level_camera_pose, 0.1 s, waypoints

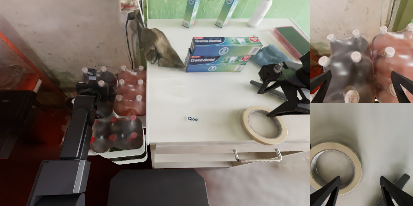R 294 304 182, -20 98 1, 4 0 100, 66. L -253 512 388, -10 53 84, 99 15 2, 99. Base. Camera 341, 1 86 51, 100 -1 0
R573576296480598501504500600066 L437628347490553584599515502099 B500500500

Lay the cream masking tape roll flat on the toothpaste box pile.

R573580295480598500504501600067 L437628347490554584599515502099
